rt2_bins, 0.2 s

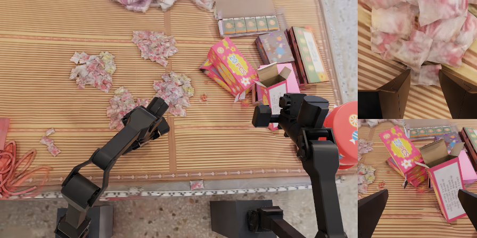R 350 -307 254, 73 1 -69, 1 -100 -1, 86. L 297 96 13, -1 1 -100, 47 -88 -2, 33. Camera 83 90 1012, 28 -12 -95, -3 -99 12

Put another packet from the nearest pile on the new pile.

0 128 128 128 128 128 128 0 128 128 128 128 129 128 178
